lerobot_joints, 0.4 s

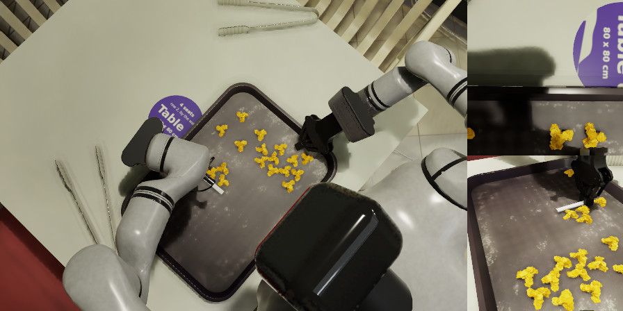R joints -22 109 -89 -80 -104 -72 73, 171 -200 14, 26 62 -74, 92 -38 0, 0. L joints -72 -117 147 52 112 62 -252, 296 -8 14, 0 -8 -100, 2 -100 8, 8. Camera 142 55 1017, 12 -14 -98, -75 -66 0
{"right_j1.pos": -21.7, "right_j2.pos": 108.6, "right_j3.pos": -89.3, "right_j4.pos": -80.5, "right_j5.pos": -104.4, "right_j6.pos": -72.0, "right_j7.pos": 72.6, "right_grip.pos": 0, "left_j1.pos": -71.9, "left_j2.pos": -117.0, "left_j3.pos": 147.4, "left_j4.pos": 52.0, "left_j5.pos": 111.7, "left_j6.pos": 62.2, "left_j7.pos": -251.6, "left_grip.pos": 12}

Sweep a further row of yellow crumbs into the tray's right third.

{"right_j1.pos": -21.7, "right_j2.pos": 108.6, "right_j3.pos": -89.3, "right_j4.pos": -80.4, "right_j5.pos": -104.3, "right_j6.pos": -72.0, "right_j7.pos": 72.6, "right_grip.pos": 0, "left_j1.pos": -76.3, "left_j2.pos": -122.6, "left_j3.pos": 144.6, "left_j4.pos": 44.7, "left_j5.pos": 110.2, "left_j6.pos": 59.7, "left_j7.pos": -249.5, "left_grip.pos": 0}
